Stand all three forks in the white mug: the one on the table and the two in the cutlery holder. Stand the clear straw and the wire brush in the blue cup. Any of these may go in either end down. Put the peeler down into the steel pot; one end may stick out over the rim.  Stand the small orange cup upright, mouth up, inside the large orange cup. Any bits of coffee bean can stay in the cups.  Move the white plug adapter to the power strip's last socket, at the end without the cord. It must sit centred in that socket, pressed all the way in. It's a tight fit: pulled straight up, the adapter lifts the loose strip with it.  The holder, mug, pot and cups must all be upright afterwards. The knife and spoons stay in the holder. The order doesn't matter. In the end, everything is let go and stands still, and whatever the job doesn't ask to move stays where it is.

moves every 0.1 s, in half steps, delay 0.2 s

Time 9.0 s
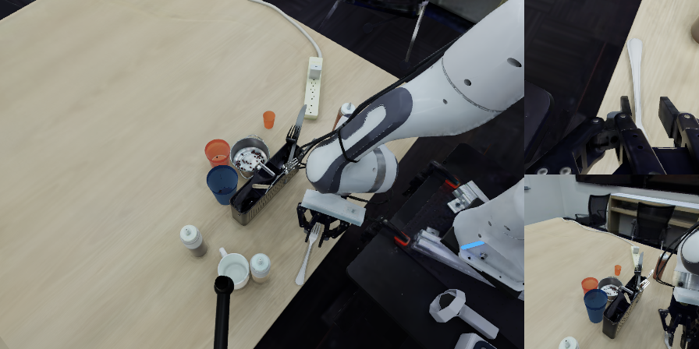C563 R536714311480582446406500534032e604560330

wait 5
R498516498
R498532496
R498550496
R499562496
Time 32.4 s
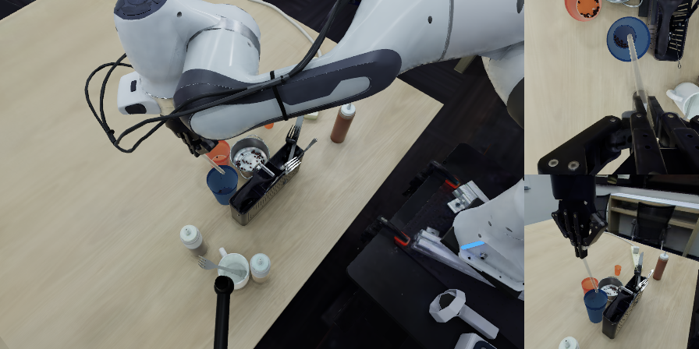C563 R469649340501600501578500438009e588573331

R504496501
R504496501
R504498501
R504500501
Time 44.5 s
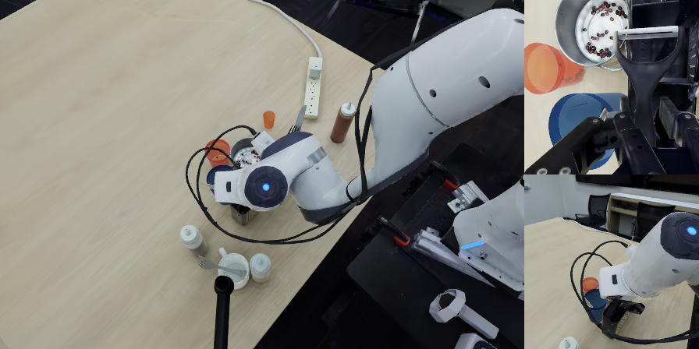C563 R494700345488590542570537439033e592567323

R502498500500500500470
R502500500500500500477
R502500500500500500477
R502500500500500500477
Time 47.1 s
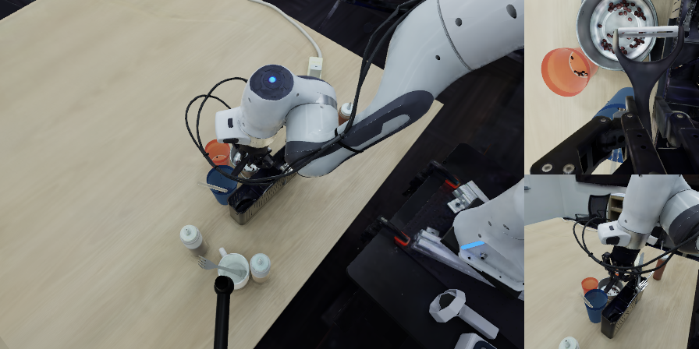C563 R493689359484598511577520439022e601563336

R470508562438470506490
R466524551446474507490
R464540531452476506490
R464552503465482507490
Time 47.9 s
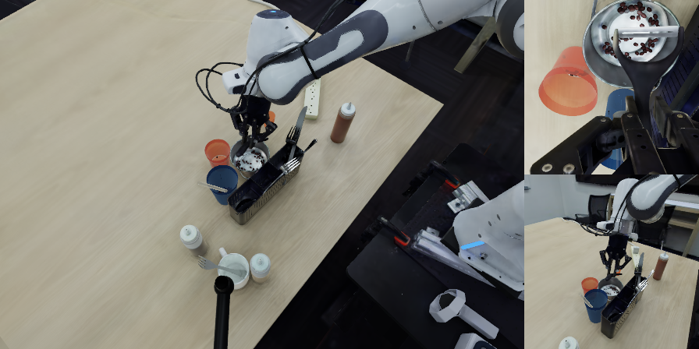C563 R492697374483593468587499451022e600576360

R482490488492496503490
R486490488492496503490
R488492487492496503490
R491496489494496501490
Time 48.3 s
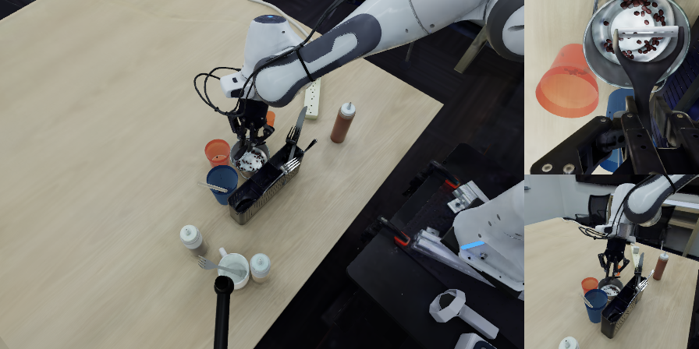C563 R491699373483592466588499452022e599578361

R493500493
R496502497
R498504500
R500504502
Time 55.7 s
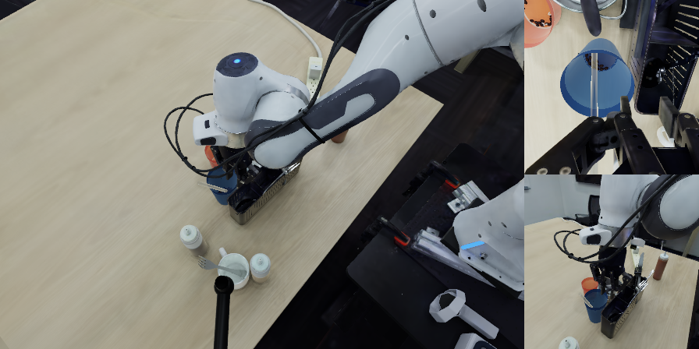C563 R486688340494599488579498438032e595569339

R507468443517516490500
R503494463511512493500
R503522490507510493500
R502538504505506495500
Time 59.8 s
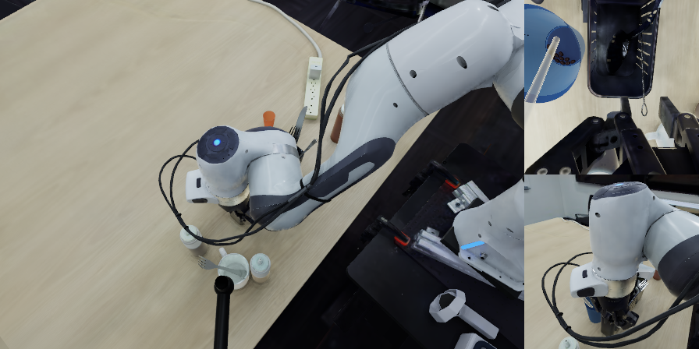C563 R488700324502600503576500435032e588573329

hold
hold
hold
R500500500500500500467
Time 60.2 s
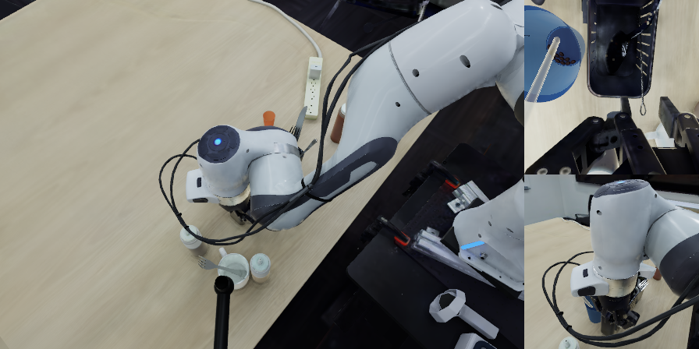C563 R488699324502600503576500435032e588572329

R500500500498500500467
R500500500498500500470
R500500500498500500481
R500500498500500500490
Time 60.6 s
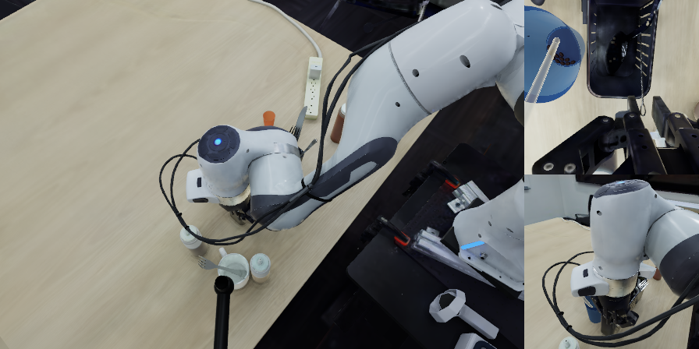C563 R488699325502600503576500435014e588572329

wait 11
R495484495
R488466487
R484446482
R479432478
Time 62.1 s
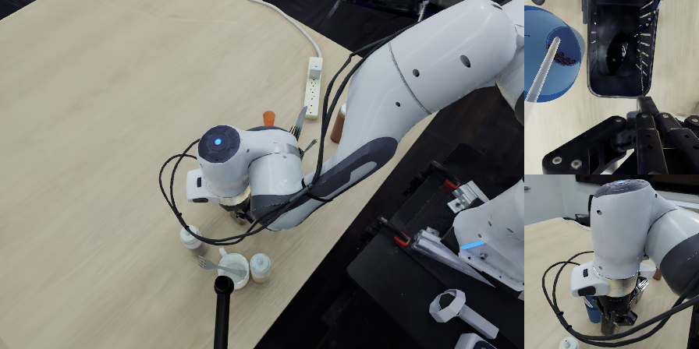C563 R488699324502600503576501435002e588572329

R477422479
R475418477
R475416477498502496498
R473416477496502499498
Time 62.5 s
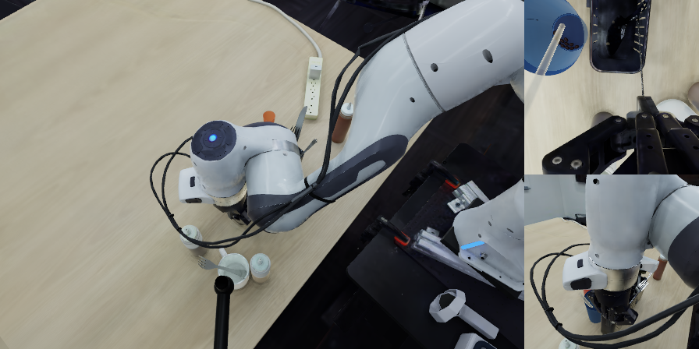C563 R485690320500600503576502435002e591569327

R473420497488502504498
R474424517485502508498
R478430551474500517498
R478434579465500525498
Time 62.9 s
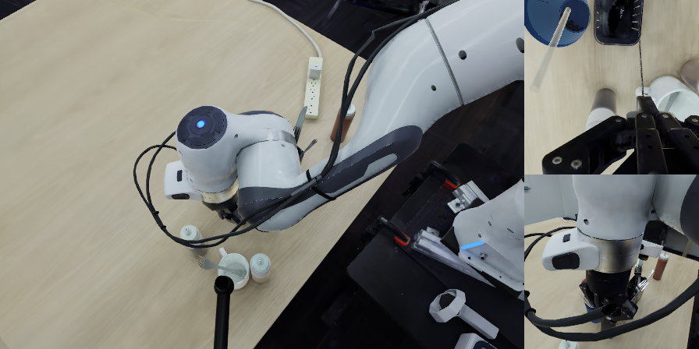C563 R481677316498600500576502435002e593567326

R478436598458500534498
R485440607454500538498
R491444600457500540498
R491446588460500537498
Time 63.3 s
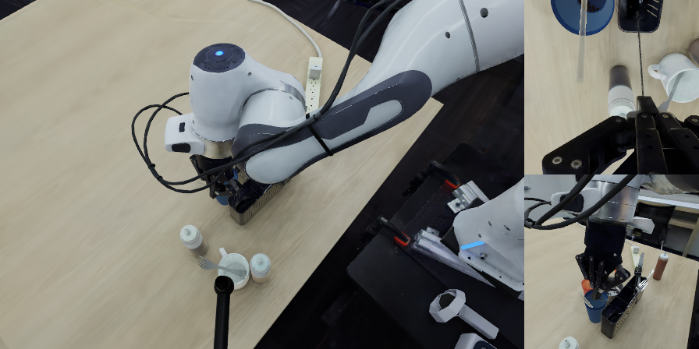C563 R476667326484597481575499434002e599564332

R491454572470500530498
R489460560475498525498
R489486542480498521498
R490508530484498516498
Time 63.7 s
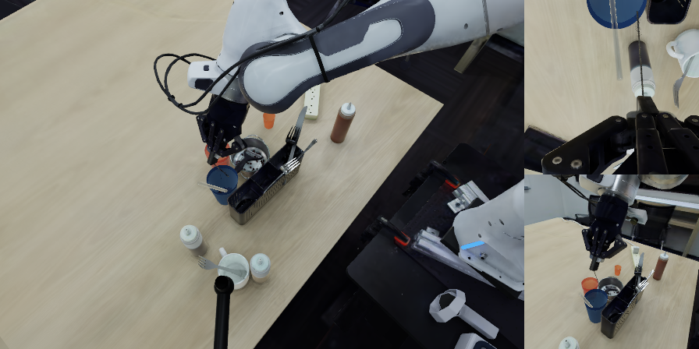C563 R475658342466586461574499433002e605562340

R490532515489498509498
R489546507493498507498
R486538502495498505498
R486524500
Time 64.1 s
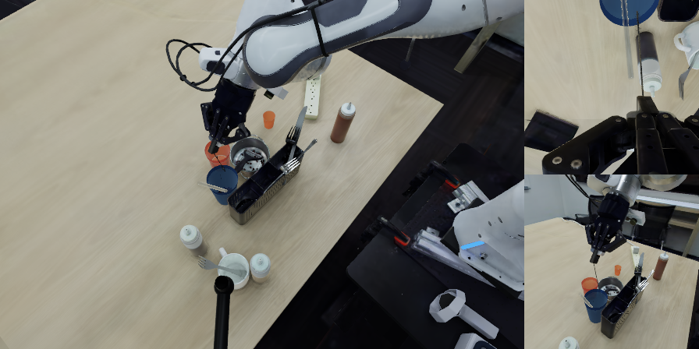C563 R475659346462582457575500434002e606562343

R486508502
R487500506
R487498506
R489498505
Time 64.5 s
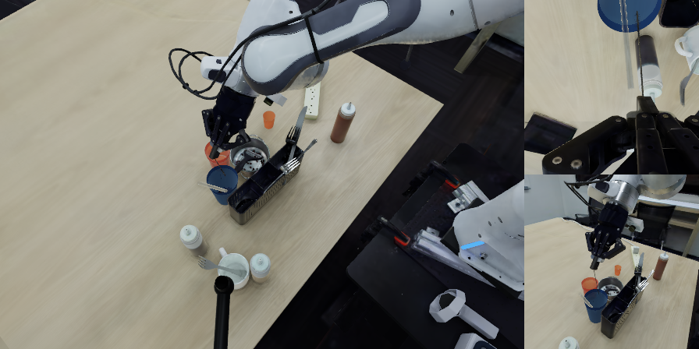C563 R475663345462581456575500434002e605564345

R489500505
R490500503
R490500501
R494498499
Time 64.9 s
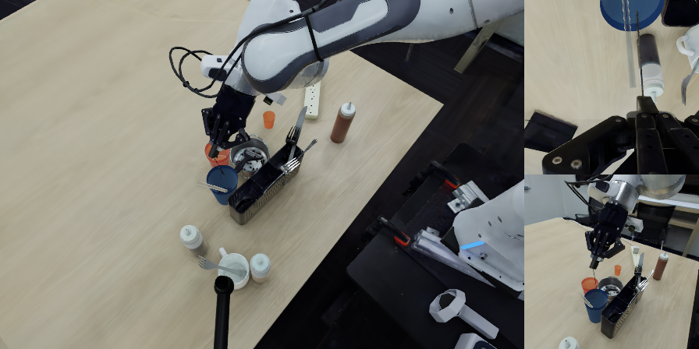C563 R474663346461580455575500434002e605564345

R496498499
hold
hold
hold
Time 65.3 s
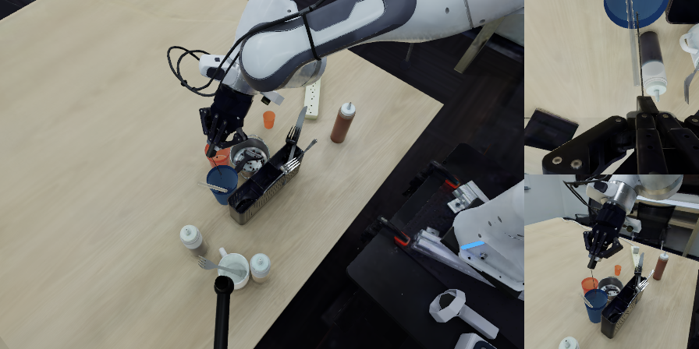C563 R473663346460580455575500434002e604565346

R504500499
R504500499
R504500499
R504500499
R504500499
R504500499
R504500499
R504500499
R504500499
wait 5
R500518502
R497538504
R495564507
R493586511
R492600513504502501498
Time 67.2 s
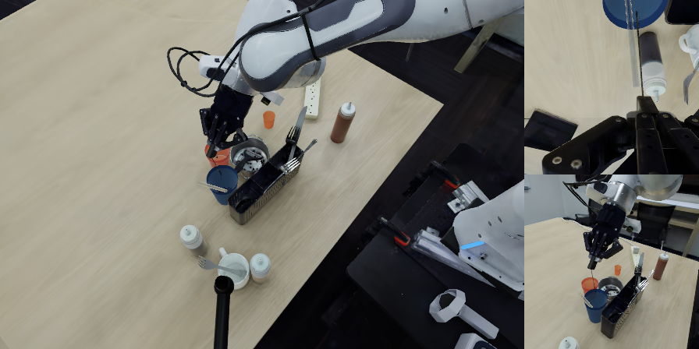C563 R473664346461580454575499434002e603566347

R490606515
R492606513506502501498
R492602513506500501498
R494592513506500503498
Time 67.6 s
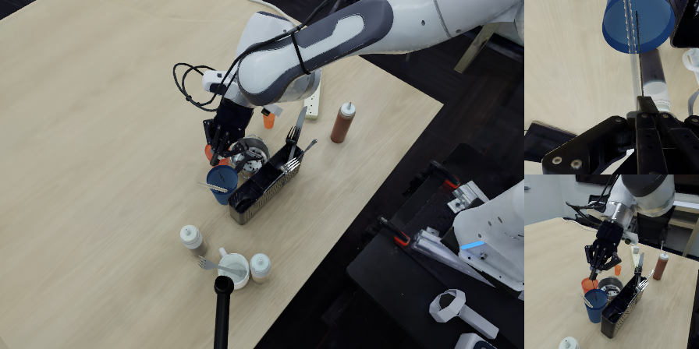C563 R474677347461580454575498434002e600570350

R494582513506500503498
R494566513504500503498
R495554511
R491534509
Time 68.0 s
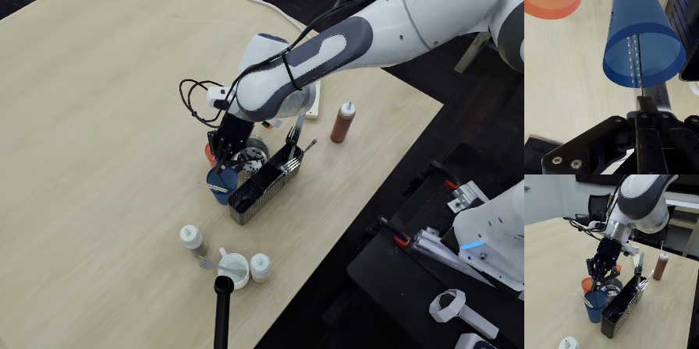C563 R474691348462580454575498434002e596576353

R489520507
R489510507504502503498
R487508508504502503498
R489508507
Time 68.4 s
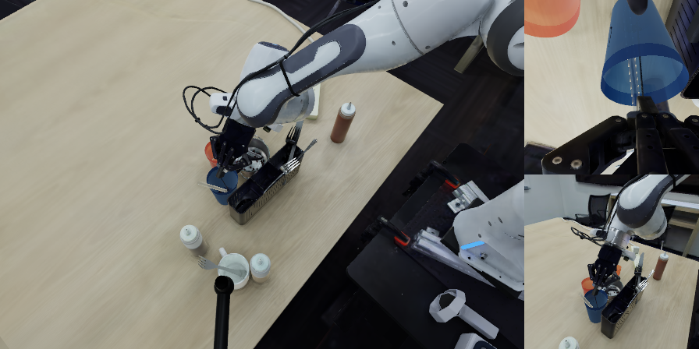C563 R475694348462580454575498434002e594577355

R490508503
R492508501
R494504501
R496502501
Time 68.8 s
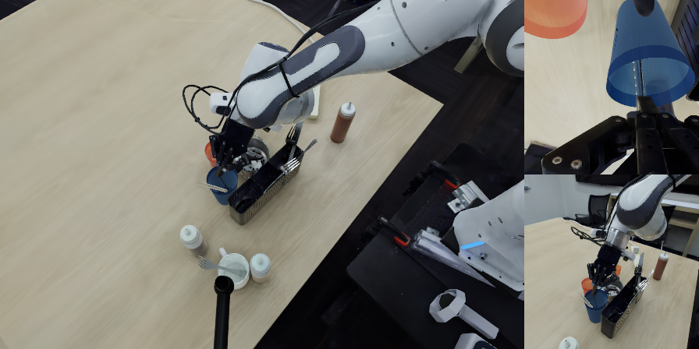C563 R474695349461581456575500434002e594578355

R496498501
hold
hold
hold
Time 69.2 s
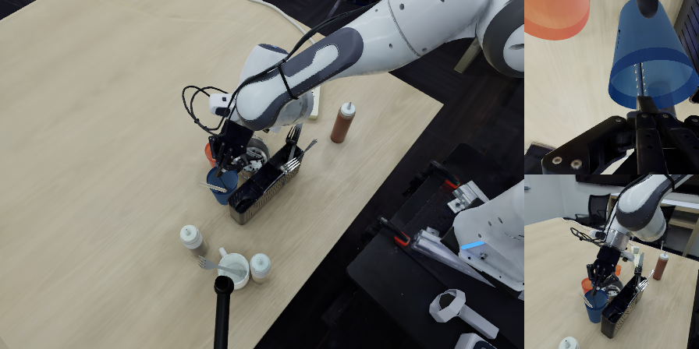C563 R474695350461581456575501434002e594578355

hold
hold
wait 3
R502500500500500500522
R502500500500500500522
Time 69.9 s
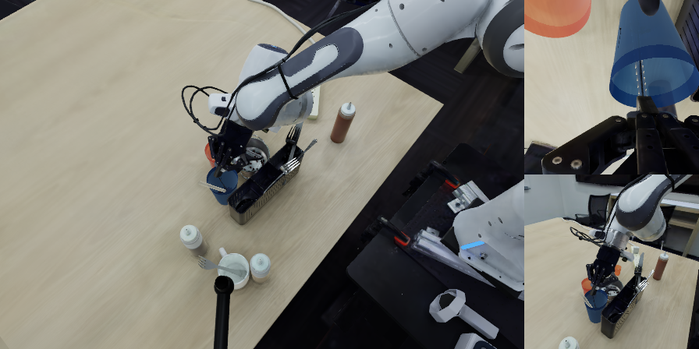C563 R473695349460581456575501434002e594578355

R502500500500500500520
R502500500500500500510
hold
hold
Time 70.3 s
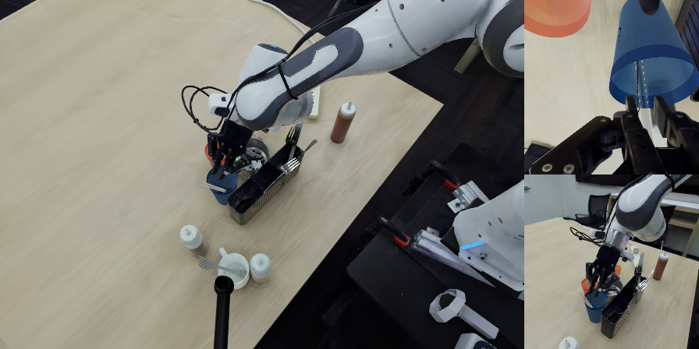C563 R473695349460581456575501434023e594578355

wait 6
R509484509
R518468518
R536448532503498496500
R554430542507494491500
R583430550517486478500
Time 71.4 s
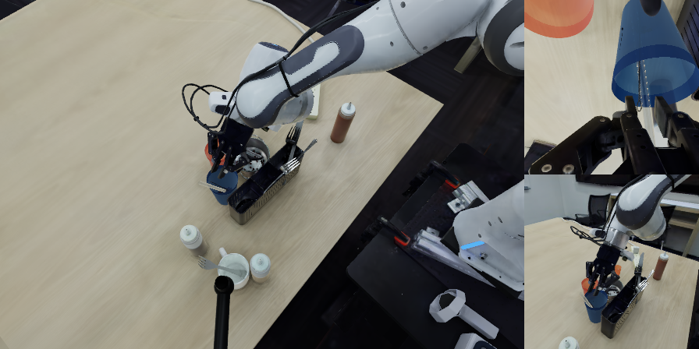C563 R473694351460580456574501433023e595578355

R606434555526484468500
R620446557533482459500
R622452555539480455500
R622456553540480451500
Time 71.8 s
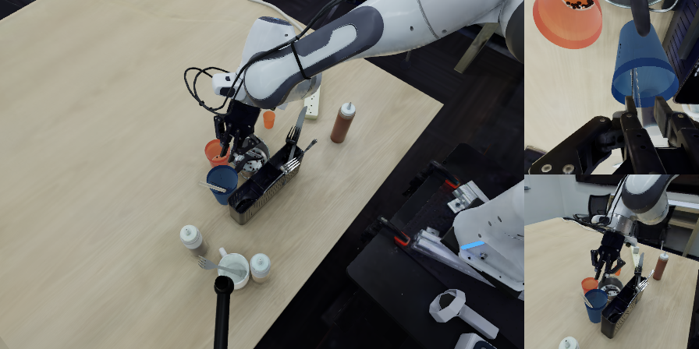C563 R482686359470587460580500440023e599572353

R615456552542480450500
R610456553540480453500
R604454555539480457500
R596458554533484461500
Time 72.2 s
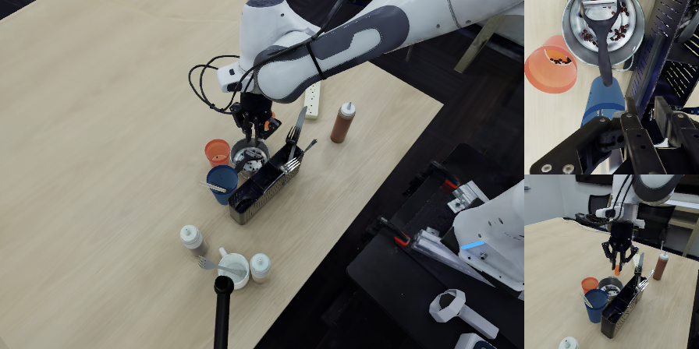C563 R498682368495597477586492450023e603566347

R587462551528488468500
R574484539523492475500
R562506530518496480500
R548522514512498486500
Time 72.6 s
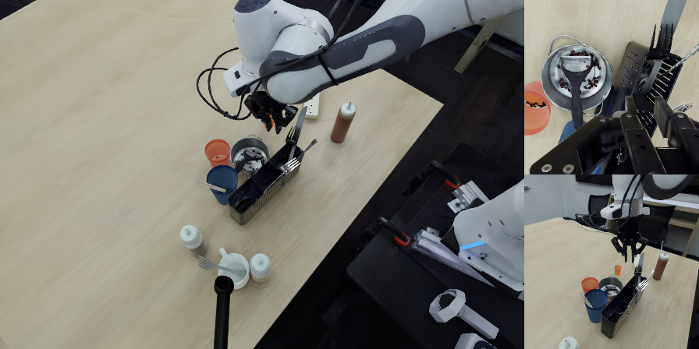C563 R511679376515599494589484458023e604563343

R539532505507502491500
R524522501505504495500
R512512500
R504502501
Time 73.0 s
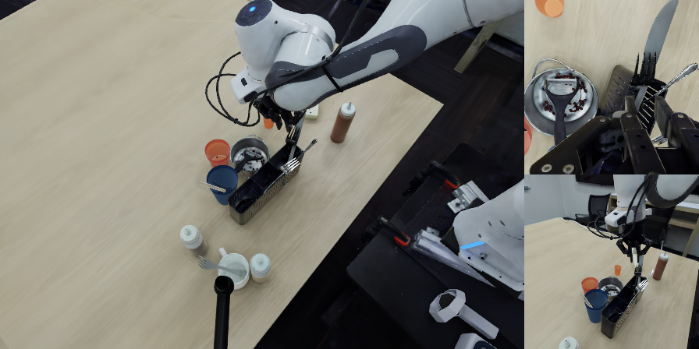C563 R518682379522598499589480460023e604563342

hold
hold
R500496502
R502496502
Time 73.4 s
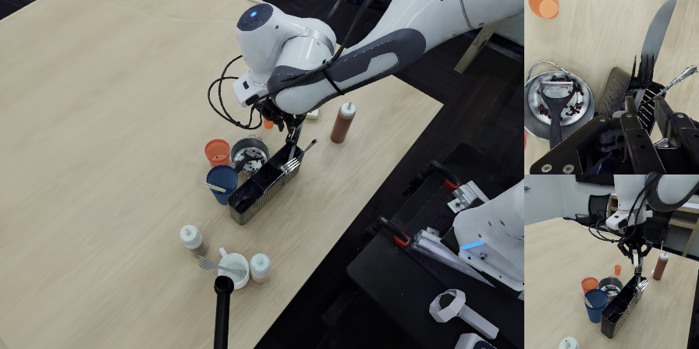C563 R519683378522597500589479459023e604563342

R502496500
R504496499
R504496499
R506496499
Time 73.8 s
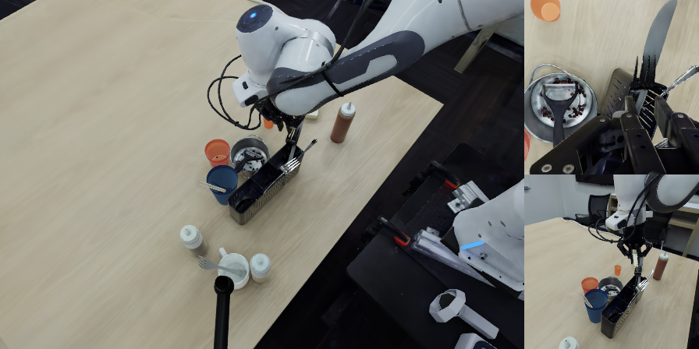C563 R518684379522598501588480458023e604563342

R504496499
R504496498
hold
hold
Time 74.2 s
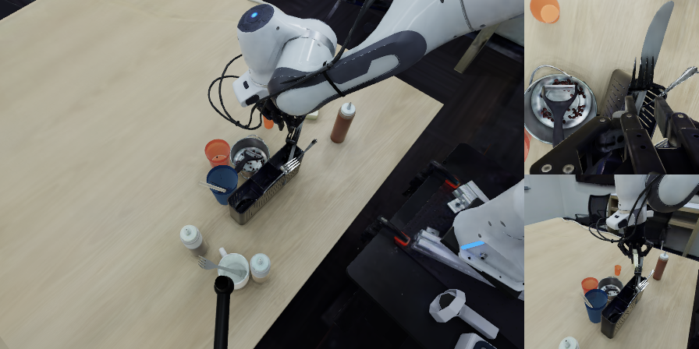C563 R519683379522598501588480457023e604563342

hold
hold
hold
R502518500498498500518
R506534497498498500518
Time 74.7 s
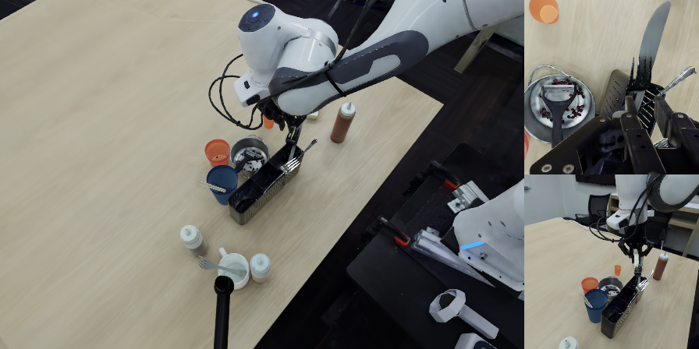C563 R519683379522598501588481457023e604563341

R510552499498498500515
R512564500498498498506
R509564505
R507560507
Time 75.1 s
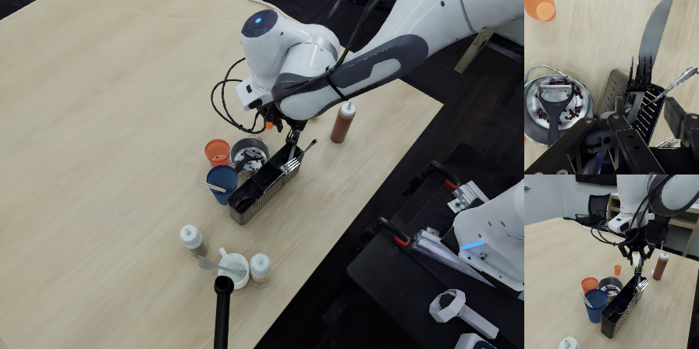C563 R521686378522598501589481458041e604563341

R501548508500496500500
R499540508
R497526508
R497518508
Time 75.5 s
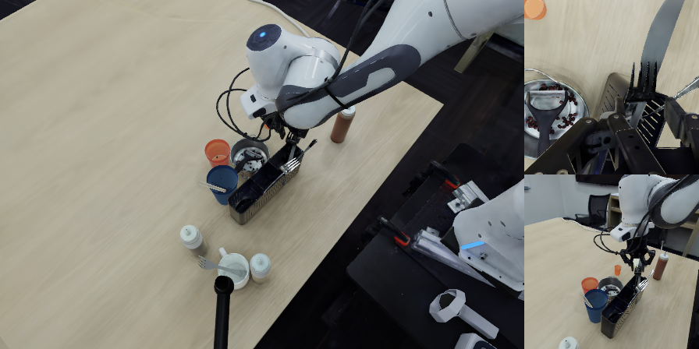C563 R522694378522598500589480458041e603564343

R495512509
R495510509
R495510509
R495510509
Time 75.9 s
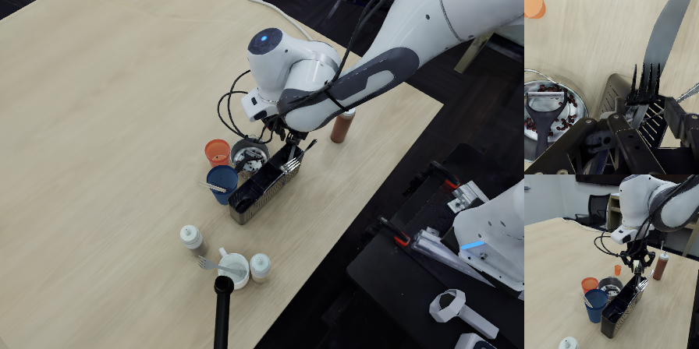C563 R523695378522598500589481459041e602565343

R495510507
R495508505
R495506505
R495502505
R492498503
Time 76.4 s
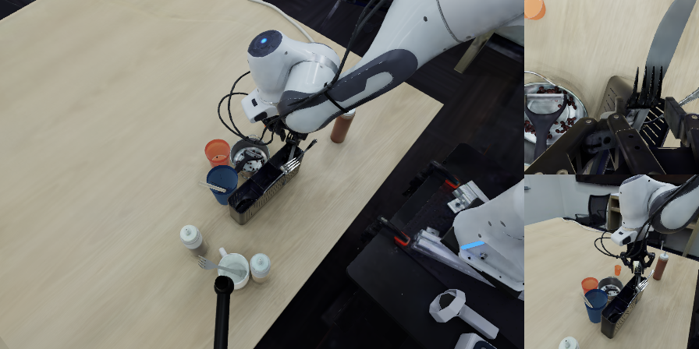C563 R523697378522598501589480459041e602565344

R494498501
R498498500
hold
hold
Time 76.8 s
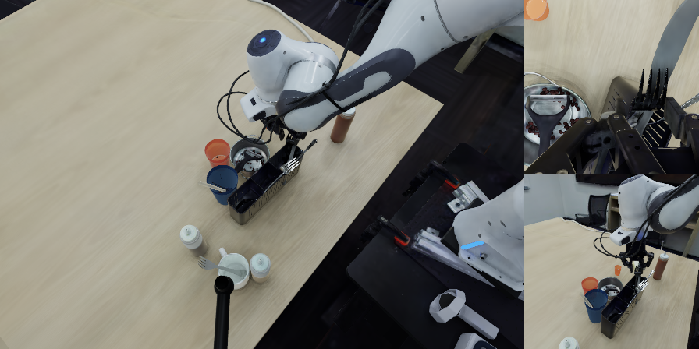C563 R522697379521598501589481459041e601566344

hold
hold
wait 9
R500498498500500500460
R500498500500500500460
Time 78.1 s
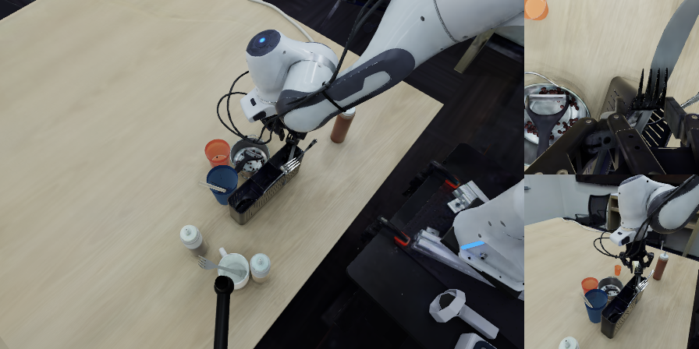C563 R522697379522598501589480459041e601566344

R500498500500500500462
R498498500500500500471
R498498500500500500473
R498498500500500500473
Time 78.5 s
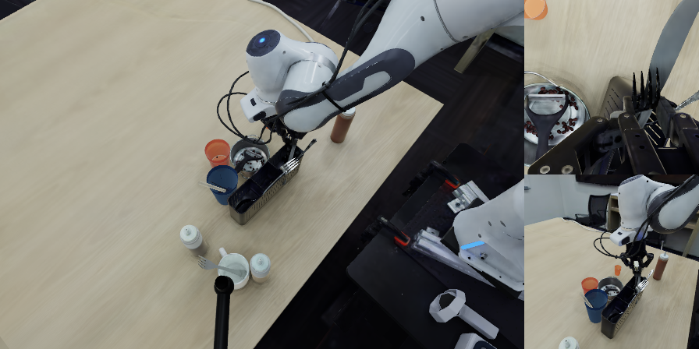C563 R522697379522598501589480459027e601566344

R500498500500500500473
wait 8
R503480510
R506462519
R510438531
R515418538
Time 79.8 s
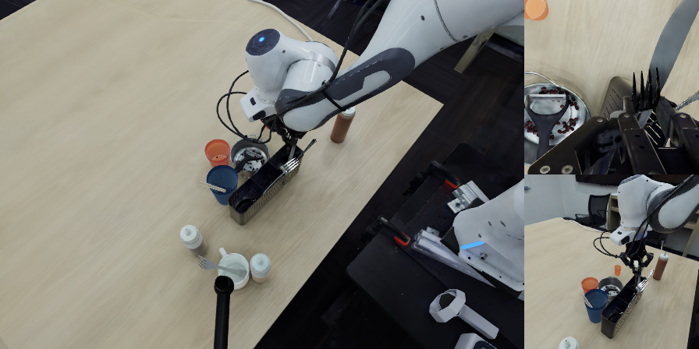C563 R522696379522597501589480460027e602566344

R519406542
R521400540
R518404534
R516410530498498502490
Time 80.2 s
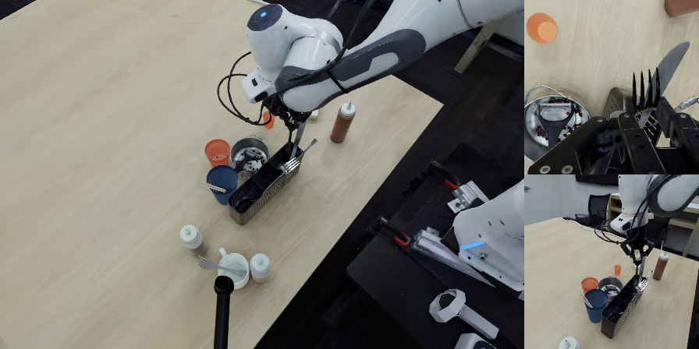C563 R524685386523597502589480460027e605563343

R493430507497492504490
R472448485497486506490
R440468453497476510490
R416482430498466512490
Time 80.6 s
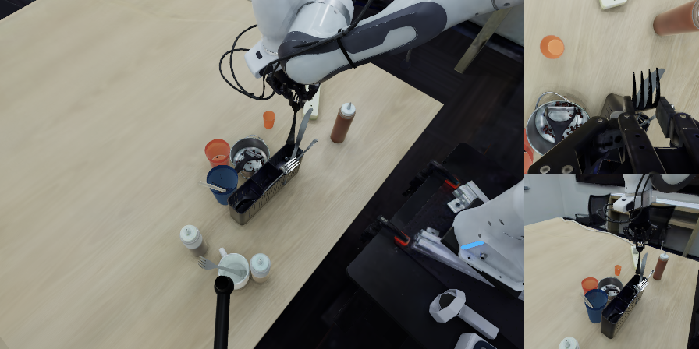C563 R525672391522598503591481462027e609560341

R402490412498456516490
R393496407499448520490
R396502408499442524490
R402506412501438524490
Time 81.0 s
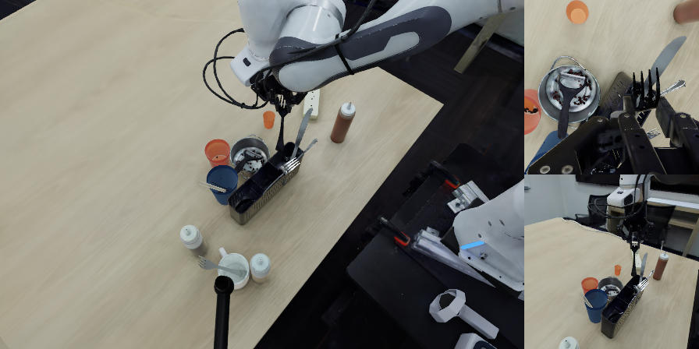C563 R514668381516599505597485479027e609559339

R412510412501436524490
R422514409501434524490
R432516406503432526490
R438514405503432526490
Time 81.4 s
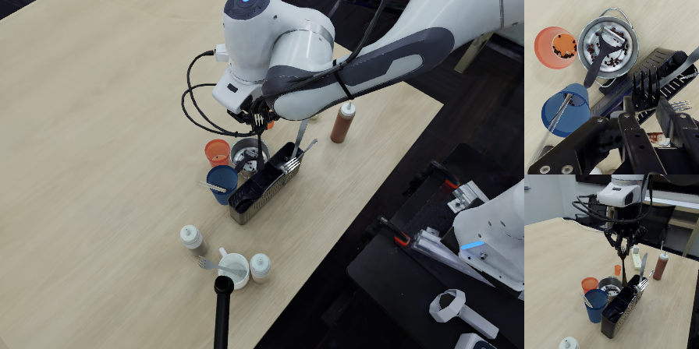C563 R500666367503600507599496511027e607559336

R445514400503432526490
R451512397503432526490
R456512393503432526490
R462514388503432526490
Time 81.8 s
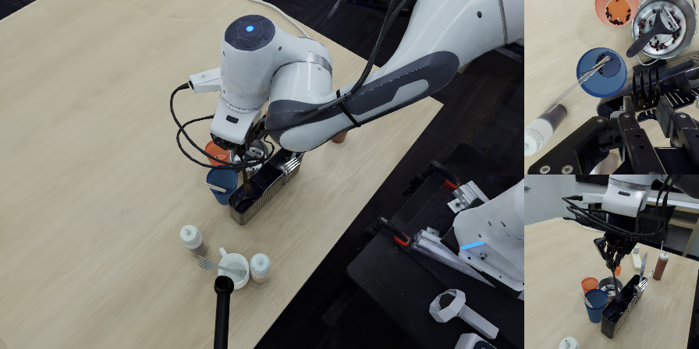C563 R489667351488599505589508545027e607559334

R469516381501436526490
R474518376501438524490
R479524370499442522490
R483528365499446522490
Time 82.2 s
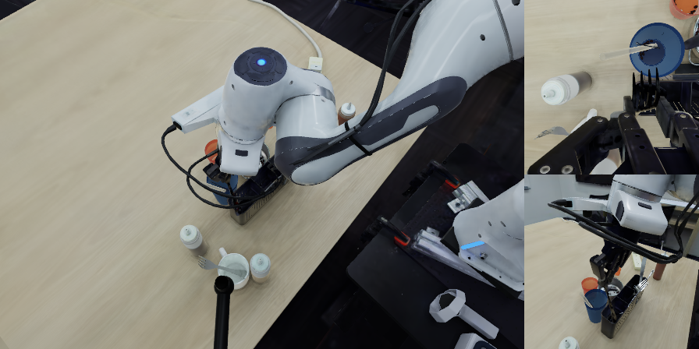C563 R481668332475597500563517576027e606559332

R484534375498456518490
R485540385498466514490
R487540411499478510490
R487540431499488508490
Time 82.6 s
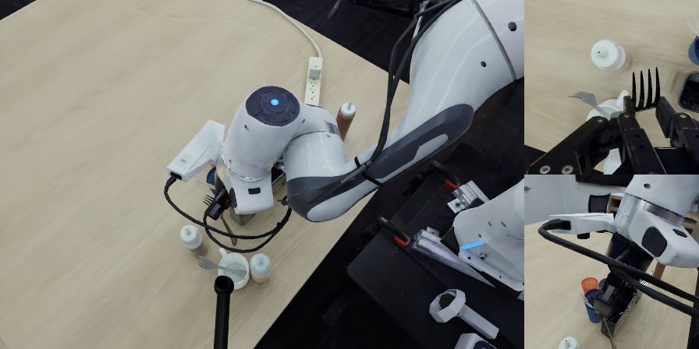C563 R479670314468595493543521588027e605559331

R489530459499496506490
R492522481499500506490
R491514495499504506490
R492510501499504506490
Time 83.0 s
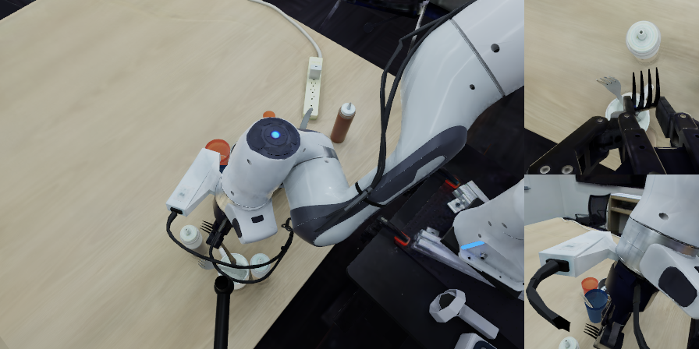C563 R478675304467594490534522591027e602561330

R494508501499504504490
R494508499499504504490
R496508499
R500508498
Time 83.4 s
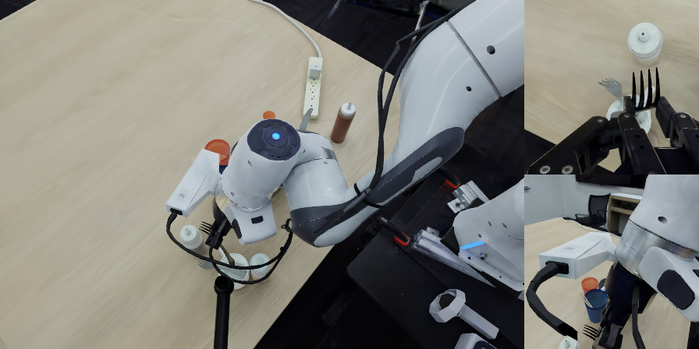C563 R478675304466594490534522591027e601562330

R502506498
hold
hold
hold
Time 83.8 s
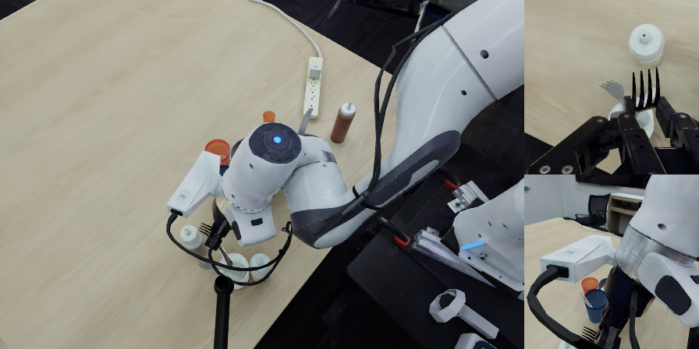C563 R477676303465593490535523591026e600562330

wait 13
R506520499
R508542497
R515568494498502498490
R521590487
